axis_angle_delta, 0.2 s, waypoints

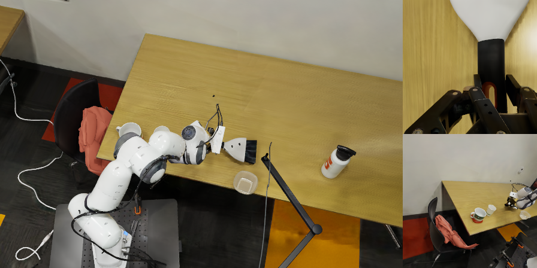R 463 -514 105, 26 -38 -89, -88 28 -38, 36. Camera -403 -391 1928, 45 -3 -89, -7 -100 0

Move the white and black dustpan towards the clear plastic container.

position: 2.6 2.2 -1.5; rotation: -0.58 0.02 0.82 5.4; gripper: 0.0
